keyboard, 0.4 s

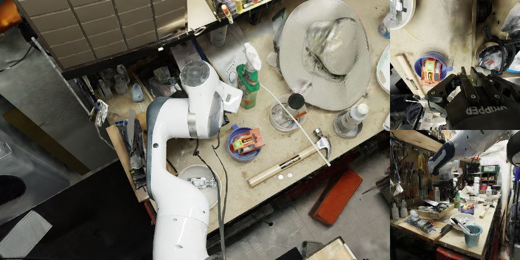R 77 1180 426, 22 97 7, -42 3 91, 20. Camera 1273, 0 95 30, 100 0 0

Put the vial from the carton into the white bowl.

> d9 f3 w33 i2 q2 l2
